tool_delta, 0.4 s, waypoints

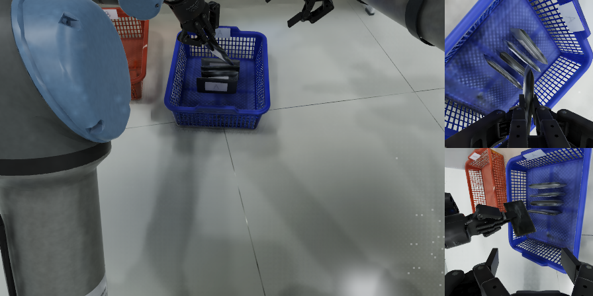R 135 424 704, -70 71 3, 71 71 -3, 78. L -19 529 726, 40 91 14, 66 -39 64, 11. Camera 703, 1 80 60, 100 -2 0

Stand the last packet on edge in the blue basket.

R500500500500500500499 L487486523520520451489
